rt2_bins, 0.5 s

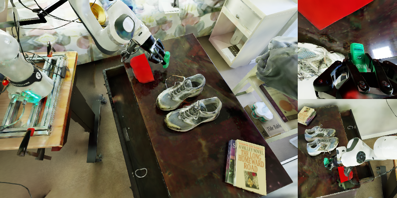R 673 88 77, 66 -24 -71, 32 95 -2, 37. Camera 568 -474 731, 2 46 -89, 100 -4 -1

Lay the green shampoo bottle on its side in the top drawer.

0 77 112 128 133 176 165 255
